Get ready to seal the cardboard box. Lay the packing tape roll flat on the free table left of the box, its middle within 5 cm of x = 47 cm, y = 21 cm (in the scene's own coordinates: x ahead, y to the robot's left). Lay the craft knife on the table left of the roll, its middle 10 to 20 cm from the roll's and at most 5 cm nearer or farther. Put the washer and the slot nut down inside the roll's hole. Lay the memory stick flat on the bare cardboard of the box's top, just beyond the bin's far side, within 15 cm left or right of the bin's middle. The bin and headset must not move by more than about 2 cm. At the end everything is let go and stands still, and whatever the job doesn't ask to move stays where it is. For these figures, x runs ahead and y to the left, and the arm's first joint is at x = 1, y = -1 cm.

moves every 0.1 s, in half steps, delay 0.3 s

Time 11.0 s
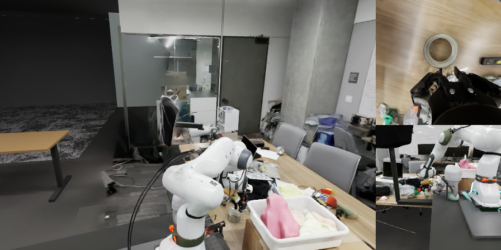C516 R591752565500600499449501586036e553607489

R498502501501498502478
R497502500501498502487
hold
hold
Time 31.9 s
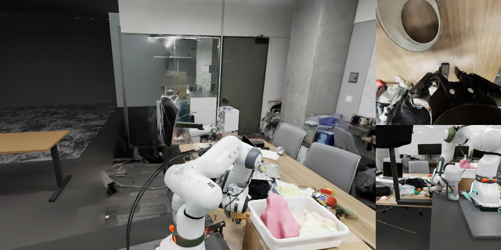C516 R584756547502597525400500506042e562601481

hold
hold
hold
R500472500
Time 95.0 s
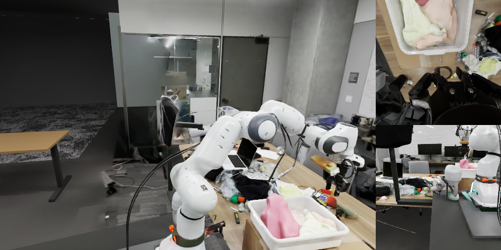C516 R678652473501600504489496599050e562558445

R487490493
R492492496
R496498498
hold
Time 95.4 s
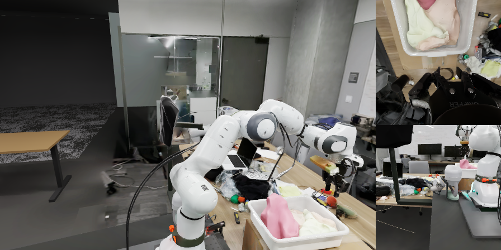C516 R676652470500600500488500599050e561557445

R503504500
R503504500
R504502502
R504502502
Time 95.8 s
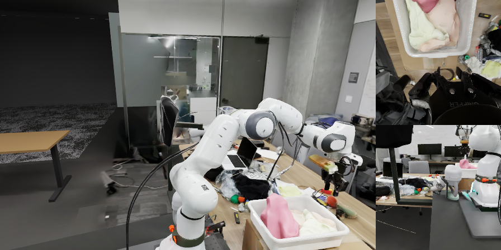C516 R674651470499600499488501599050e560556445

R504502502
R504502502
R504502502
R504502502
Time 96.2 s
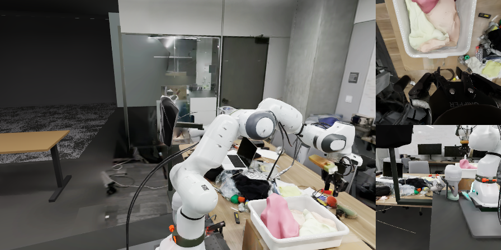C516 R674651470499600499489501599050e560556445

R504502502
R504502502
R504502502
R504502502
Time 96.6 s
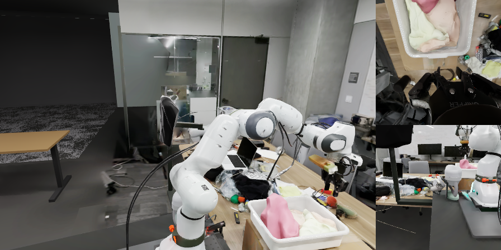C516 R674651470499600499489501599050e560556445

R504502502
R504502502
R504500502
R504500502
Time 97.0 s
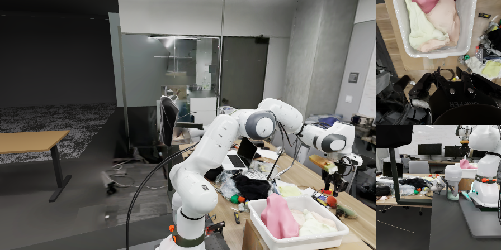C516 R674651470499600499489501599050e560556445

R504500502
R504500502
done
